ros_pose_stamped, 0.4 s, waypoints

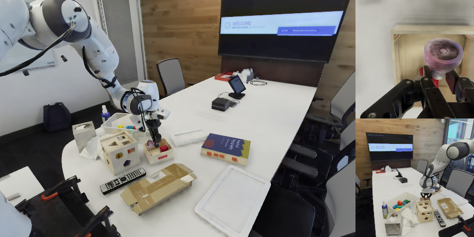R 634 120 83, 4 -1 -100, 42 91 1, 27. Camera 79 -489 643, 69 57 -45, 63 -78 -2
pose: {position: {x: 0.6343, y: 0.1203, z: 0.0835}, orientation: {x: 0.213, y: 0.977, z: -0.001, w: 0.019}}
gripper: {position: 0.0268}

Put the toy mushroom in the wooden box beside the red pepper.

pose: {position: {x: 0.6430, y: 0.1204, z: 0.0324}, orientation: {x: 0.213, y: 0.977, z: 0.002, w: 0.031}}
gripper: {position: 0.0002}
